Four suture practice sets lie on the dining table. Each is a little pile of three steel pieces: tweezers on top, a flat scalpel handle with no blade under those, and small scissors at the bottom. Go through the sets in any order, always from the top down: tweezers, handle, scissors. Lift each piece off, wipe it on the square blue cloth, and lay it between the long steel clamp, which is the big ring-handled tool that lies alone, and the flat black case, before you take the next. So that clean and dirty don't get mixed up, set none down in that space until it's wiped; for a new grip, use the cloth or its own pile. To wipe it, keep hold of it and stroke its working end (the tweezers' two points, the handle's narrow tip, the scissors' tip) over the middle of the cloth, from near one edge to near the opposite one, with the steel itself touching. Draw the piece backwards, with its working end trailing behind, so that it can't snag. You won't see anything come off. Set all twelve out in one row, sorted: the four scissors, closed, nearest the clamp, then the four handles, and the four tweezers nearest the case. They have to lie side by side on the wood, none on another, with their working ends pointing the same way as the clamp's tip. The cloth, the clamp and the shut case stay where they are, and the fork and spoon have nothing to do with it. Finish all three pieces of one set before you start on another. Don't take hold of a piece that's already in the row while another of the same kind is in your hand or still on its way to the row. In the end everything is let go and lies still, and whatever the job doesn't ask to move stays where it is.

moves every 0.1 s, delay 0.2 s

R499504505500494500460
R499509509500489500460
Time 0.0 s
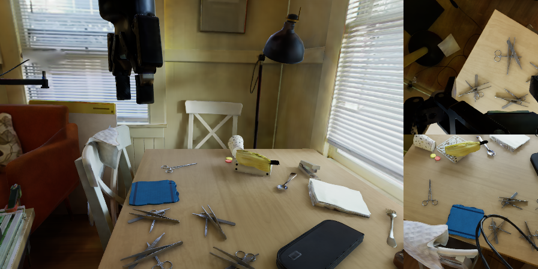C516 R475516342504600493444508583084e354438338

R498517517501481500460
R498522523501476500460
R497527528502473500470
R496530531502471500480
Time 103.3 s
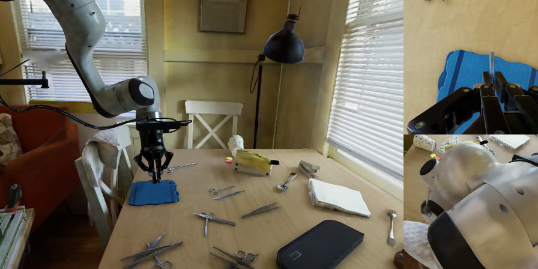C516 R466593437518589458410498456007e397451401

R501497497
R500498496
R499498497
R499499498
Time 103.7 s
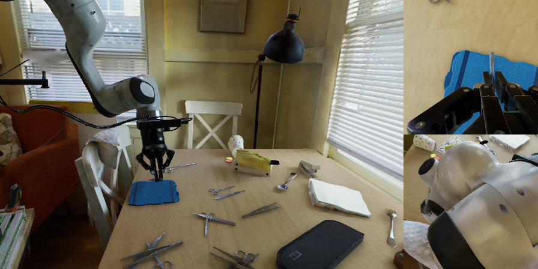C516 R467592437520589458410500457007e397451401

hold
hold
hold
hold
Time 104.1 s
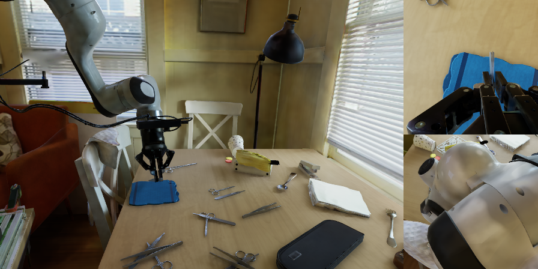C516 R467592437520588457410499457007e397451401

R500501500
R500503500
R500504500
R500506500499500500492
R500506501
R500506501499500499492
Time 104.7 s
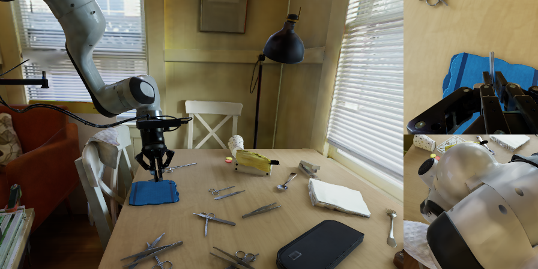C516 R467592437520588457410499457007e397451401

R500506502
R500506502
R501506501499500499492
R502506501
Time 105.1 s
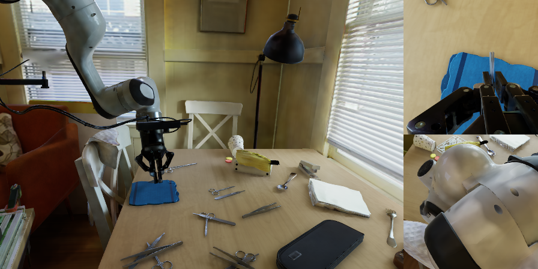C516 R467593437520587456410499457007e397452402

R502506501499500499492
R502506501498500499492
R500500500500500500492
hold
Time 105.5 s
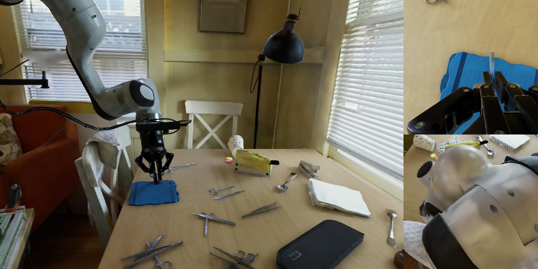C516 R467594437521587455410499456007e397453403

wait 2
R500502497
R500504495
R500505493
R499506491
R500507490
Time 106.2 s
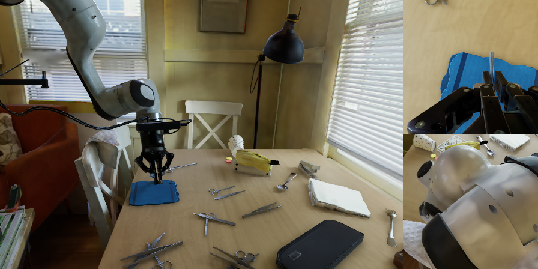C516 R467594436521587455410499456007e397453403

R500500500
R500500500500500500492
hold
hold
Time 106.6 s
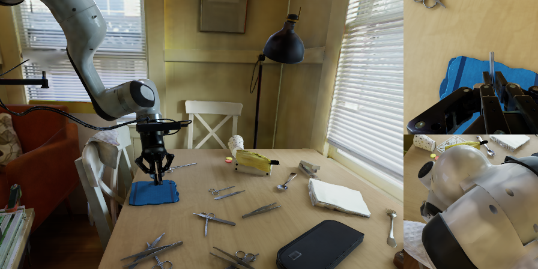C516 R467594435521586454410499457007e397453403

R502502497
R503505493
R507506486
R509508479
R510508474
R511509473
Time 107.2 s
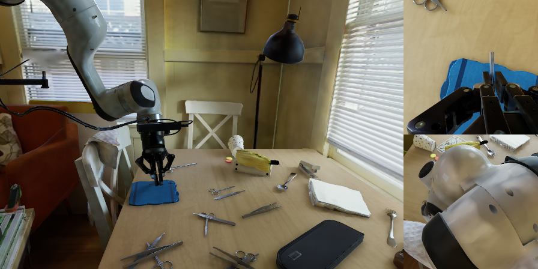C516 R468594434521586453410499457007e397453403

R510508473
R509508473
R507507473
R506506474502498501492
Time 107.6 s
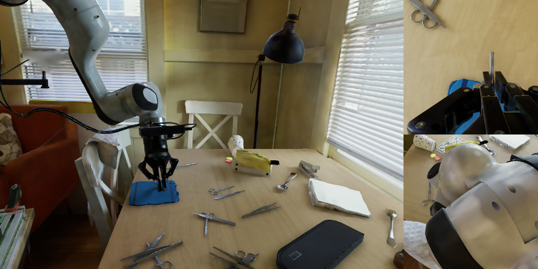C516 R472595426521585452409499458007e398453403

R504504474502498502493
R503504474503498502493
R503503474503498502493
R502503474504498502493
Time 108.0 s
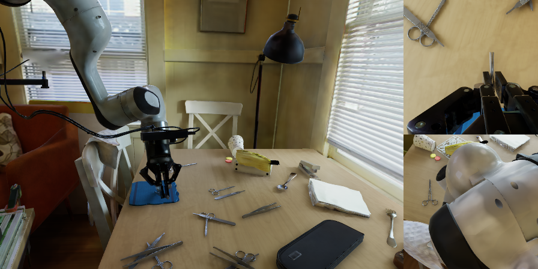C516 R475597419522584450409499458007e400452402

R501502474504498503493
R500502475504498503493
R498501478504498503493
R497501482504498503493
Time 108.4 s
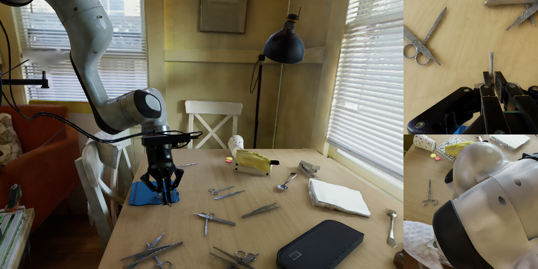C516 R478598411522584450409499459007e401452401

R497485484504498503493
R497470485504497502493
R502468490506503503493
R504470495507509504493
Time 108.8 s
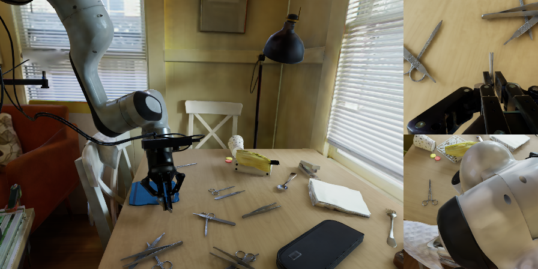C516 R479597405522583449409499458007e402451399

R512480499509517505493
R521489502509522505493
R532496503510525505493
R540500505509526504493e534518505
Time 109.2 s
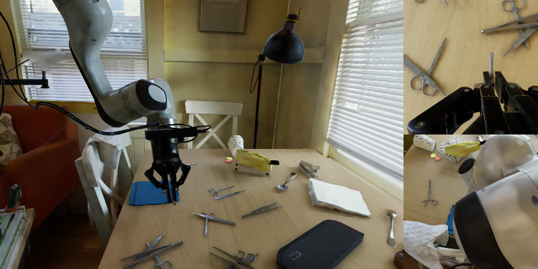C516 R483590403517586451405501468007e402447393

R545504507508526503493
R547507508508526503493
R548509510508527502493
R548510511508527502493
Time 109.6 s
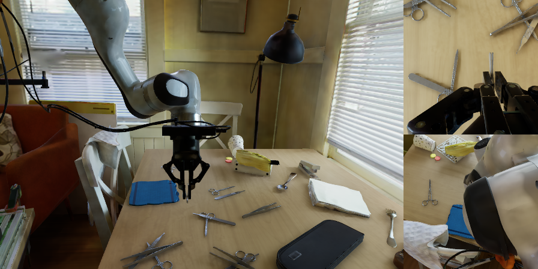C516 R494587403503590456400501495007e409450393

R549510511508527501493
R550510511508528500493
R550509512508528499493
R551509512508529499493
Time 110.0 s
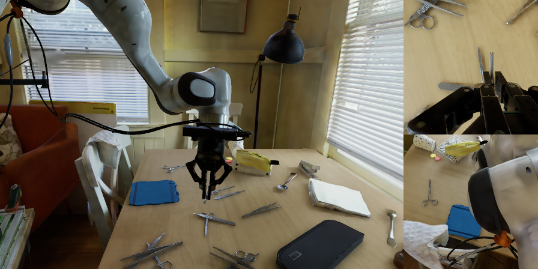C516 R507587404493593463402501522007e419457395

R551509512508529498493
R552509512508529498493
R552513512508529497493
R553516512508529497493
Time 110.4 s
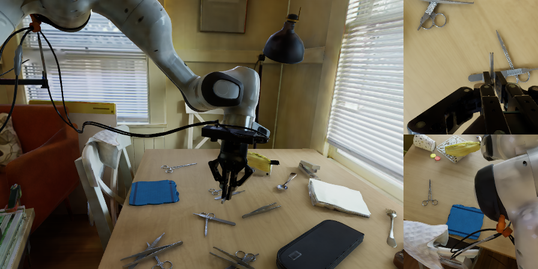C516 R520587405486595472412501548007e428466396

R551524511507529496493
R548529511507528496493
R536526510506521498493
R529528509505518498493
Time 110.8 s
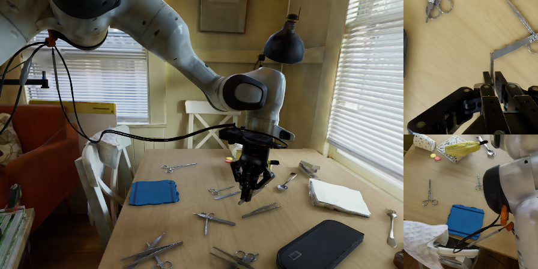C516 R534590406485597482429502571007e437475395

R524526509505516498493
R521524509505514498493
R516523508504510499493
R512521506504507499493
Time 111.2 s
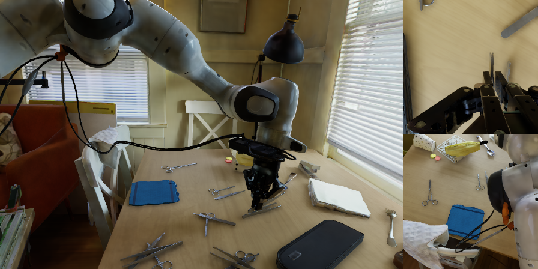C516 R541596407485598487443502582007e443484394

R509519505504504500493
R507517505504503500493
R507513505504503500493
R507513505504503499493
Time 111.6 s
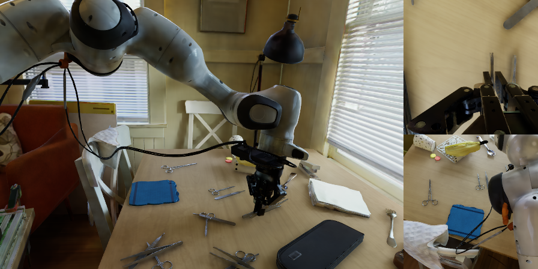C516 R543601408485598487447503585007e445488394

R507514505504503499493
R507512505505502499493
R507512504505502499493
R508511504505502499493
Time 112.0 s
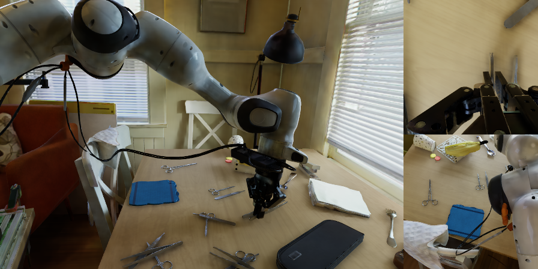C516 R543603408484598487447503585007e445490394

R509510504505502499493
R509509504504502498493
R509508504504502498493
R508508504504502498493e506504492
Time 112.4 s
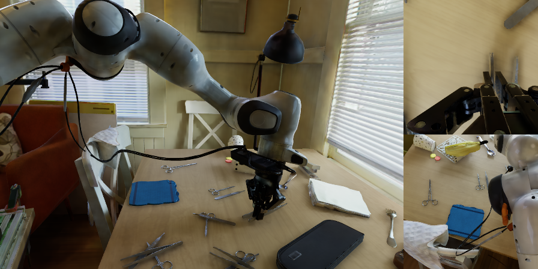C516 R542604408484598487447502585007e446490394

R508507504504502498493
R507506503504502499493
R506504500
R504502500
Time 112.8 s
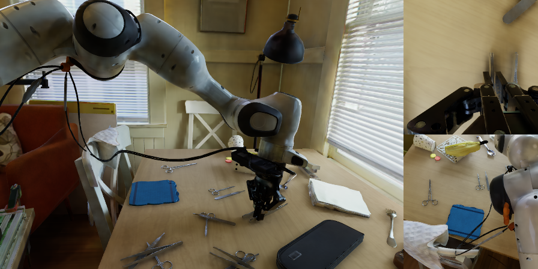C516 R543605409484598490448500586007e446491393

R501501501
R499502502
R498502501
R499501500
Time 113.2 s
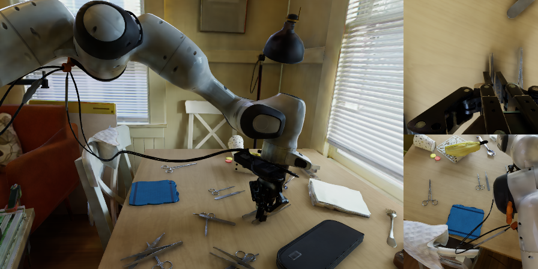C516 R545606409485599492449499586007e448492391

R499501499
R499501499
R499501499
R499501499
R499501499
R499501499
R499501498
R499501498
R499501498
R499501498
R499501498
R499501498
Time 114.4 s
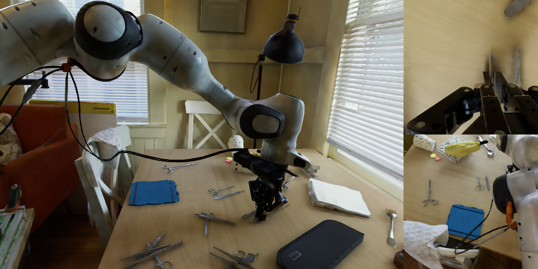C516 R545606410485599492449499586007e447492391

R499501498
R499499498499500500517
R499498498499500500517
R499495498499500500517
R500489499500500500507
R501475499
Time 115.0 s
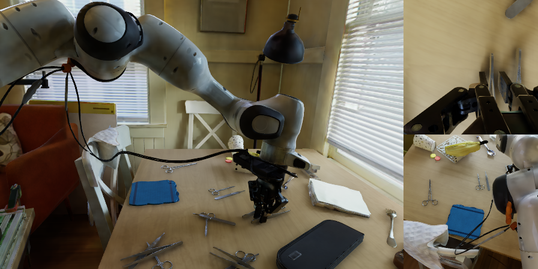C516 R544606409485598491449499586020e447492392

R501462500
R497450501501494499506
R492441502502488500507
R483440502502481501505
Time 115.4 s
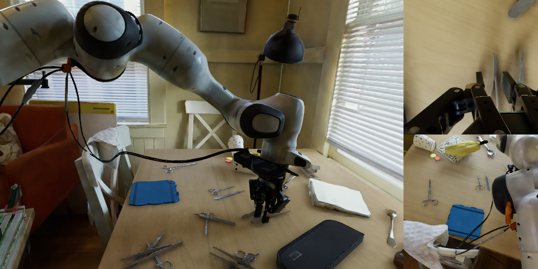C516 R546604408486599490449501586024e447491392

R475443501503476502500
R468453500504473502500
R465462499504472502500
R465473499504471501500
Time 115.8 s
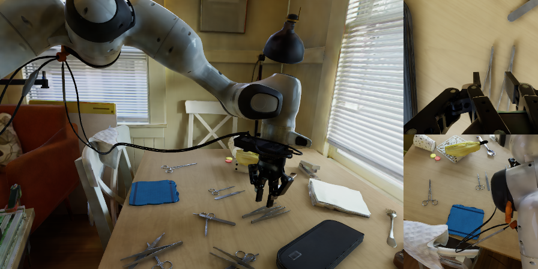C516 R546592410490599488435503576030e443483392

R465481499505470501500
R465485500505470501500
R465487500506470501500
R465486501506470501500
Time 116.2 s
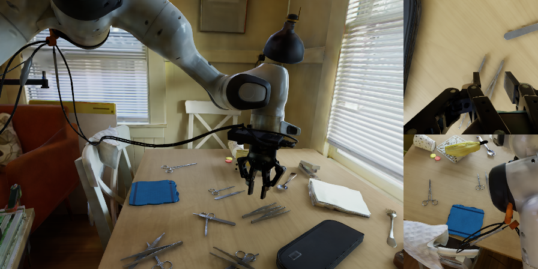C516 R540587409493599486417502556030e437473392

R465485502506470501500
R465483503506470501500
R465483503506469501500
R466483503507469501500e478463474
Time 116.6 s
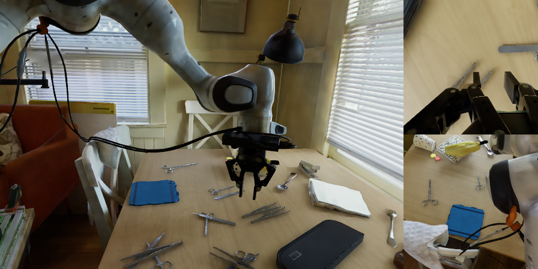C516 R533588409497599486405501532030e433466391

R466483502507469501500e479464473
R467484502507470501500
R468483500506470501500
R469483500506470501500
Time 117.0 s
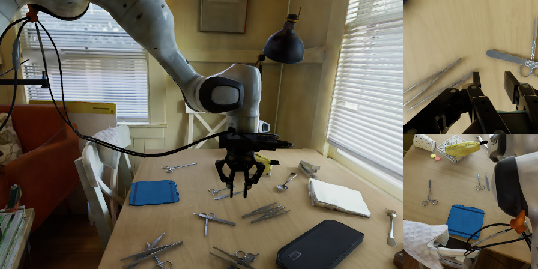C516 R527588409500599489400500503030e429460388

R469483501506470502500
R469483501506470502500
R470483500506469502500
R471483500506470501500
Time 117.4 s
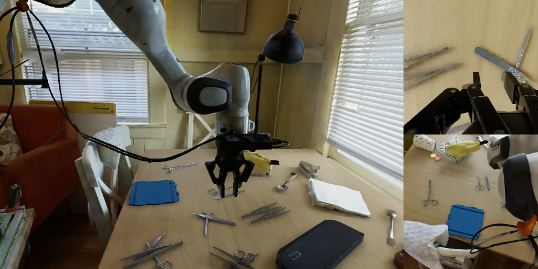C516 R520588410501600491403499476030e426456384

R473483500506472501500
R477483499505478501500
R480483499504480501500
R482484499504481500500
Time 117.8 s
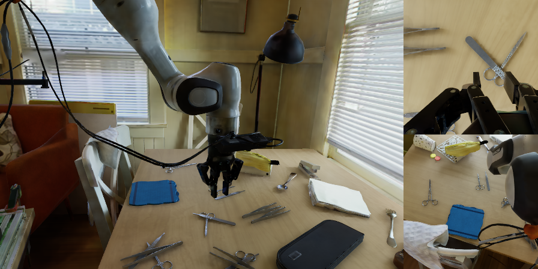C516 R514588410501600495413498451030e424452381

R483484500504481500500
R485485500504484500500
R485485499504483501500
R486484499504481501500
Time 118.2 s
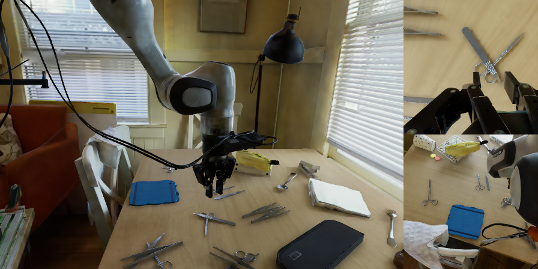C516 R510588410500600496422498438030e423450379

R489484499503462501500
R491484499503444501500
R493484499503453500500
R494485498503470500500
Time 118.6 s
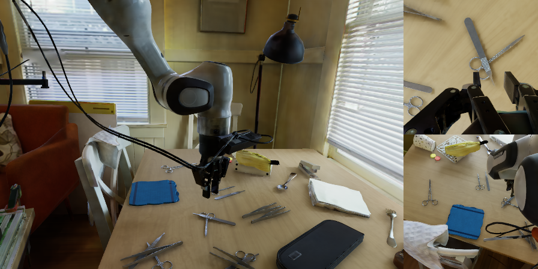C516 R508588410499600497440497420030e422449377

R495485498502485499500
R495485499502492499500
R494485500502495499500
R494485500502496499500
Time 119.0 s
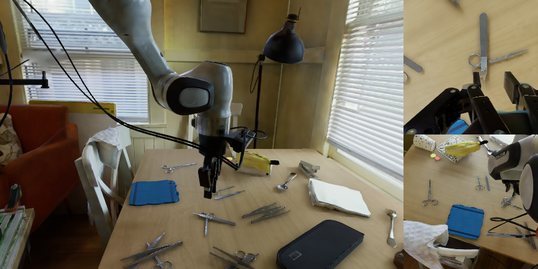C516 R508588410499600498465497406030e423449375

R495486499502497500500
R496489498
R497494498
R498499499
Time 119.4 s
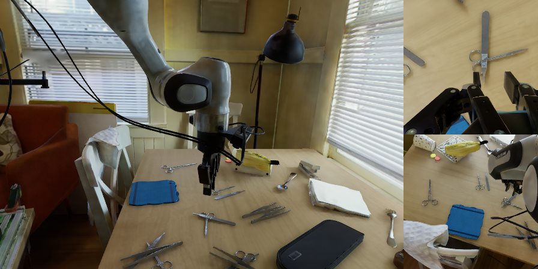C516 R507585410500600499469499405030e421447374

R499502500
R500504501
R500503501
R501503501
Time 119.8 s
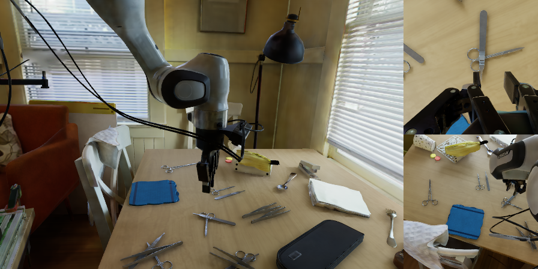C516 R506583409500600500470500405030e420446372

R501503501
R501503501
R502503502
R502502502
R503501502
R503501502
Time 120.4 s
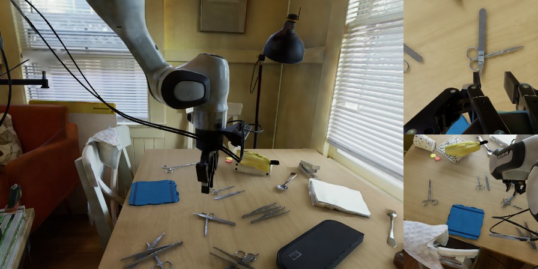C516 R506583409500600499470499405030e420446372

R503500502
R502500502
hold
hold
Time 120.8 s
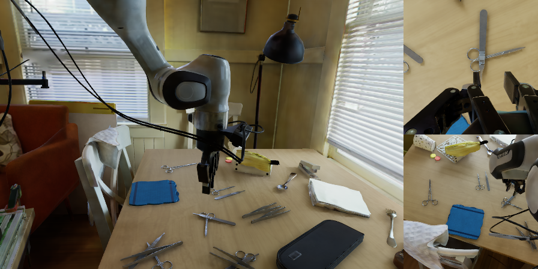C516 R507584409499600499470499405030e420447373

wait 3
R511508496
R522517492
R529522490500501499500
R537529487
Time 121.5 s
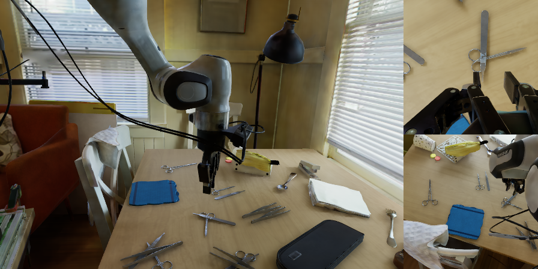C516 R507584410499600500469499405030e422447373

R542532486
R542530488
R532532492
R522531496
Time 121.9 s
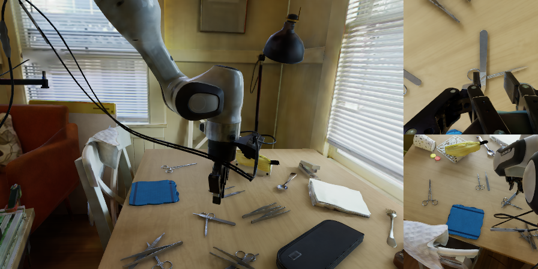C516 R515591406498600499467499406030e428453375

R513529500
R510522501
R508518502501499497500
R508514502501499497500
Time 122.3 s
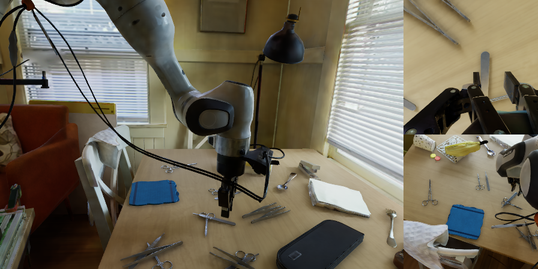C516 R520600405497600499467498406030e435459376

R507512502502499497500
R507511502502499497500
R506510502501499497500
R506509501501498498500
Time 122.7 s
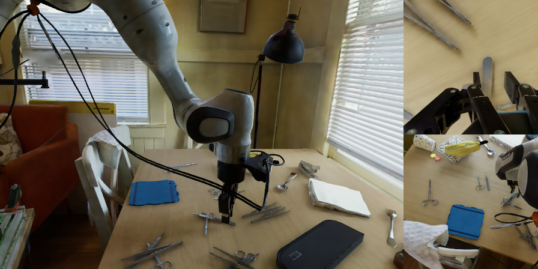C516 R520604405498600499467498406030e437462377

R506507501501498498500
R506506501501498497500
R506505501502499497500
R506505501502499497500
